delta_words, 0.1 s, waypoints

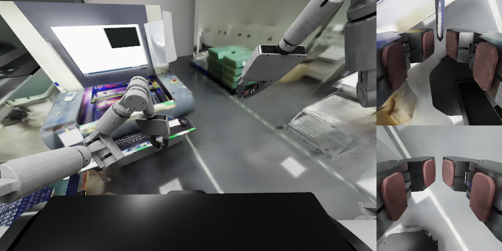R 315 332 537, 4 88 47, 99 1 -11, 23. L -178 641 384, 0 100 1, 100 0 -9, 27. Base. Camera 882, 1 74 67, 100 -1 0

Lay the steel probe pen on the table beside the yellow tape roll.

R down 1 tipaway 0 close 1 L down 4 away 1 tipaway 0 open 5 B500500499
